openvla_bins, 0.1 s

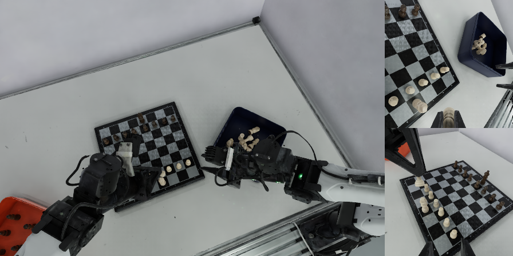R 36 90 638, -88 -3 46, 19 -93 31, 29. L -94 111 623, 55 -19 81, 82 -5 -57, 10. Camera 771, 0 -39 -92

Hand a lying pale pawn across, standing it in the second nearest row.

136 124 131 123 140 130 78 121 131 133 129 120 135 0
